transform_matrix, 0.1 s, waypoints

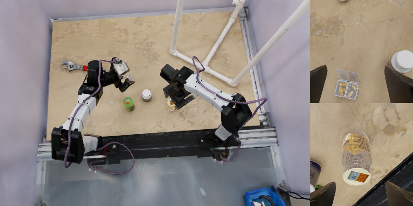R 189 -81 114, -2 -3 -100, -85 -53 3, 68. L 319 120 172, 43 -82 -39, -90 -44 -7, 81. Camera -123 19 1215, 27 -1 -96, -6 -100 -1
right matrix: 0.529 -0.849 -0.019 0.189 -0.849 -0.528 -0.029 -0.081 0.014 0.032 -0.999 0.114; gripper: 0.068
left matrix: 0.111 -0.897 0.428 0.319 -0.376 -0.437 -0.817 0.120 0.920 -0.071 -0.386 0.172; gripper: 0.081

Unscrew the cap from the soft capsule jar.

right matrix: 0.540 -0.841 -0.008 0.194 -0.841 -0.540 -0.011 -0.078 0.005 0.013 -1.000 0.103
left matrix: -0.042 -0.930 0.365 0.310 -0.331 -0.332 -0.883 0.112 0.943 -0.158 -0.294 0.185; gripper: 0.082
